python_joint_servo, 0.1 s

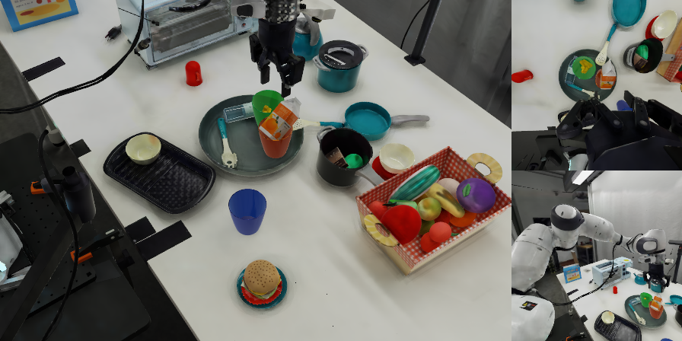R joints 46 46 -63 -98 37 114 148, 639 -79 201, -7 -11 -99, 8 -99 10, 62. Camera 102 -756 982, 37 51 -78, 81 -58 0
arm.servo_j([0.804, 0.796, -1.106, -1.709, 0.642, 1.994, 2.588])
arm.gripper.move(0.062)

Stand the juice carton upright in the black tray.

arm.servo_j([0.747, 0.830, -1.079, -1.651, 0.691, 1.990, 2.600])
